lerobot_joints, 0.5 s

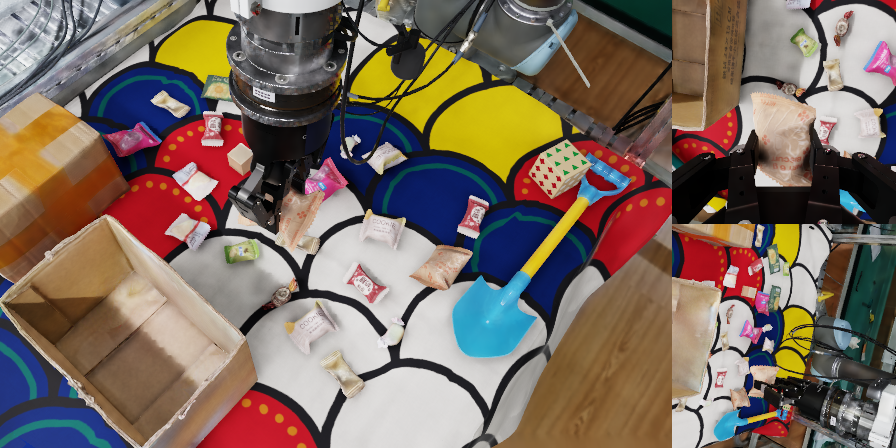R joints 0 -84 79 -91 -90 84, 563 111 236, 10 1 -100, -99 -12 -10, 43. Camera 784 327 744, -41 -28 -87, -62 79 4
{"j1.pos": -0.4, "j2.pos": -83.8, "j3.pos": 79.1, "j4.pos": -90.7, "j5.pos": -89.9, "j6.pos": 84.4, "grip.pos": 49}

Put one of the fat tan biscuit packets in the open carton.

{"j1.pos": -3.6, "j2.pos": -63.4, "j3.pos": 59.3, "j4.pos": -93.9, "j5.pos": -89.1, "j6.pos": 81.2, "grip.pos": 49}
